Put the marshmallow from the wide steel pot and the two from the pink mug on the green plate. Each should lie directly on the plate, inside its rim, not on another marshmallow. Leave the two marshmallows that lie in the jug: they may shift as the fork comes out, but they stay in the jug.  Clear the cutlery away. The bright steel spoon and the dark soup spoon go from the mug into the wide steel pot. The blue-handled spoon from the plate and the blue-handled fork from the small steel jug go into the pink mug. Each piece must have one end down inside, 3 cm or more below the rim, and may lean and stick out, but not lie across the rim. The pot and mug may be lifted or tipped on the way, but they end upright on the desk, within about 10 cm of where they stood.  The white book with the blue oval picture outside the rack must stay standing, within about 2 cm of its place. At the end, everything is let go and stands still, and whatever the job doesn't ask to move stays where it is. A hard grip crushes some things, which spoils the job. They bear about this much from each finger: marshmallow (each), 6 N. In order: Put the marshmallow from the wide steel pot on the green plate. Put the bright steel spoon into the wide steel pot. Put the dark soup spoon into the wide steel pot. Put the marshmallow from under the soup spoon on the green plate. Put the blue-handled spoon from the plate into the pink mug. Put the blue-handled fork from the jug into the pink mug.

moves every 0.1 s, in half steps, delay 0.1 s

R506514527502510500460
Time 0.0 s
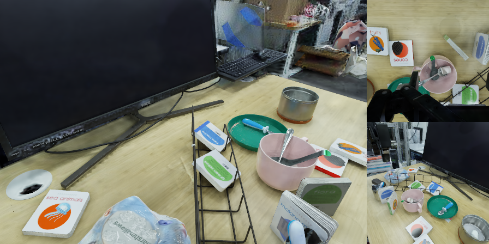C533 R582531341502600498430500428088e667446262

R510528553502520498460
R516542578504528498460
R514538571504524498463
R516540576504526496473
R516540579504528496482
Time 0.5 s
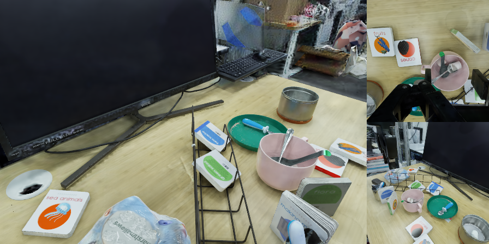C533 R583536349502600499423500436052e663445264

R517542590506532496491
R514532575506526496500
R514532579506528496500
R511532585506530494500
R513536595506534494500
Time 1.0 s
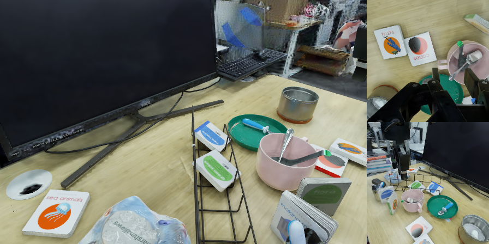C533 R586544361502600501414502450039e657443271

R510528581504528496500
R511532583504528496500
R511534587504530496500
R515538595506534494500
R512530579504526494500
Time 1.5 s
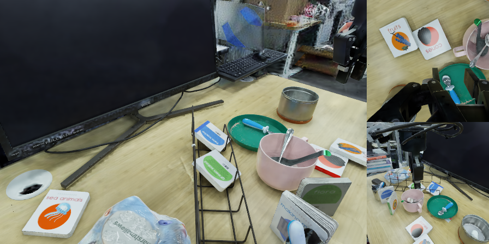C533 R589551375504600502405504468039e649442280

R511532583504528494500
R511534587506530496500
R514538597506534496500
R514530581504526496500
R513534583504528494500
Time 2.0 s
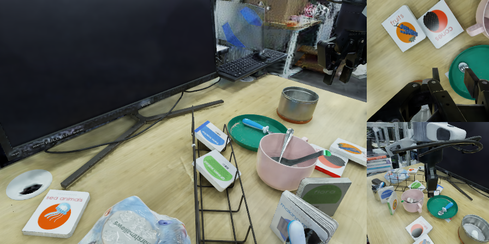C533 R592558388505600504401506485039e642443291

R513536589506530494500
R514540597506534494500
R512532581506526496500
R513534585504528496500
R513536589506530496500
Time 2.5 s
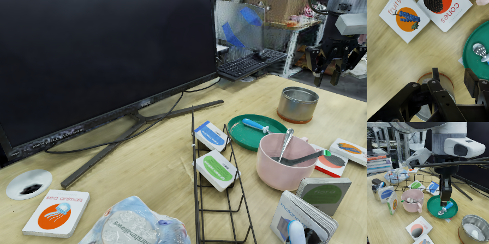C533 R594564399507600504400507501039e637446300

R514538597506534494500
R513532583506526494500
R513536587504526494500
R513538591506528496500
R514540597506532496500
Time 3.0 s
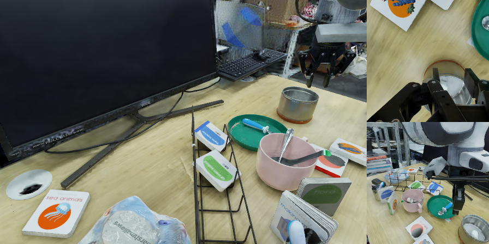C533 R597571411510599505402509518039e632450311

R513534585504526496500
R510532577504524496500
R507528569504522498500
R505522563504520498500
R504518554504516500500
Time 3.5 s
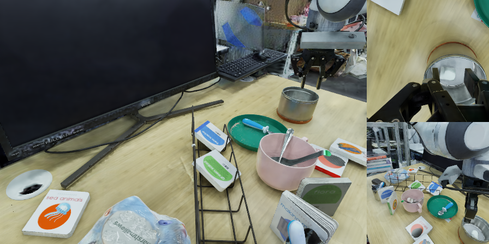C533 R599577423512599506406510533039e628456320

R504514548502514500500
R503512542502512500500
R501510536502512500500
R499508532502512500500
R500508530500512502500
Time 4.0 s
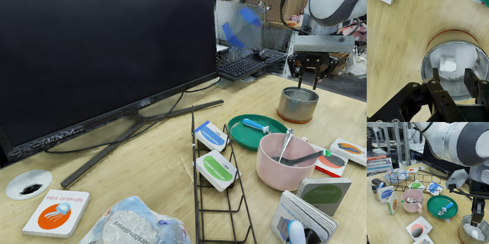C533 R600580430514599507409510539039e626460325

R502508530500510502500
R502506526500508502500
R502502520500506500500
R499500514
R497498510
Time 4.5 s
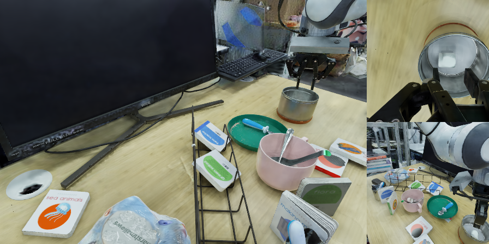C533 R601582432514599507410510542039e625462327

R497498508
R499496508
R500498506
hold
hold
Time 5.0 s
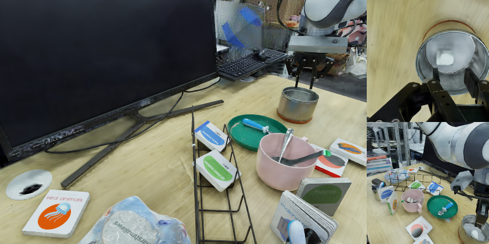C533 R600581434514599507410509543039e625462328

hold
hold
hold
hold
R506518504496492502500
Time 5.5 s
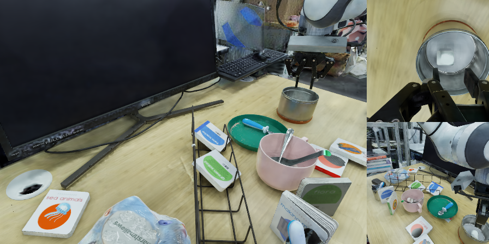C533 R601581434514599506410510543039e624463329

R511536509492482501500
R511554511492482501500
R507562511494484502500
R501560508496490502500
R495550510500492502500
R491540511502492504500
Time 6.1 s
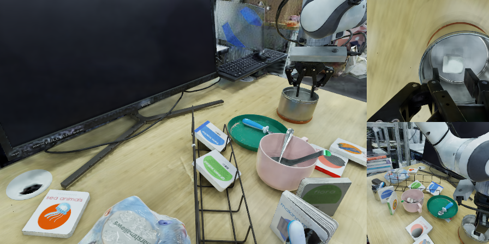C533 R603590433515599502409513539039e624466332

R491532511504492504500
R493524511504492504500
R493520511504492504500
R495520512504494504500
R493520509504494504500
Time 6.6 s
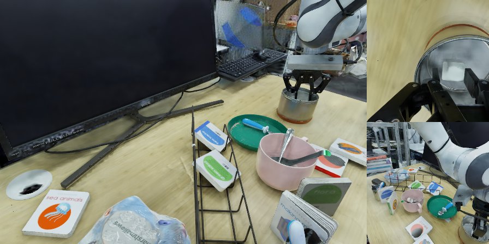C533 R603595434515599501408513538039e623469335

R493522509504494504500
R493516509504494504500
R493510509504494504500
R493506509504494504500
R493502509504494504500
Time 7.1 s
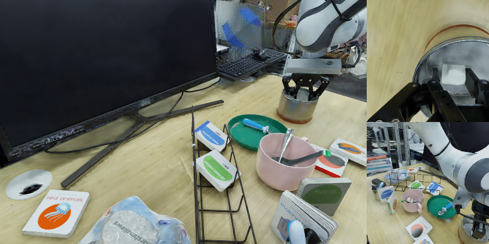C533 R604598434515599501408513538039e622470336

R493502509504494504500
R494502506504494504500
R498504504
R498502500
R500502496
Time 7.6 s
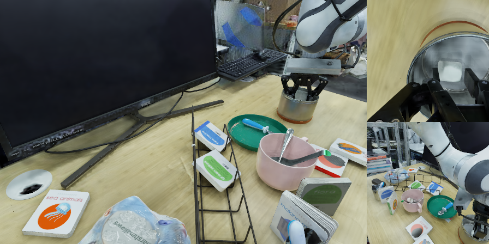C533 R603598436513599504407511536039e623471336

R500500494
R500500494
R502500494
R502498496
R500498496
R500496498
